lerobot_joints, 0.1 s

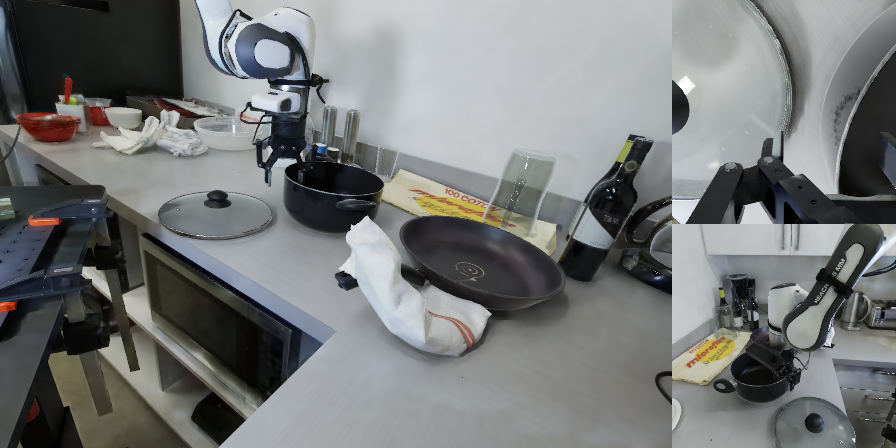R joints 26 35 -6 -119 7 153 113, 546 191 86, 0 0 -100, 99 -14 0, 69. Camera 309 -514 352, 44 79 -43, 90 -42 13
{"j1.pos": 26.0, "j2.pos": 34.5, "j3.pos": -6.3, "j4.pos": -119.3, "j5.pos": 6.8, "j6.pos": 153.4, "j7.pos": 113.4, "grip.pos": 78}

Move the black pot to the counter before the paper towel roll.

{"j1.pos": 26.0, "j2.pos": 34.5, "j3.pos": -6.3, "j4.pos": -119.3, "j5.pos": 6.8, "j6.pos": 153.4, "j7.pos": 113.4, "grip.pos": 33}
